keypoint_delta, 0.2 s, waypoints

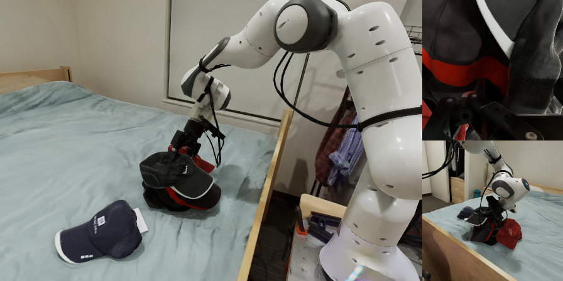R -83 433 752, -34 79 -50, -52 -61 -60, 80. Camera 565, 4 41 91, 100 -9 0

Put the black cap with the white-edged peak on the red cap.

R500497499498498498503503503
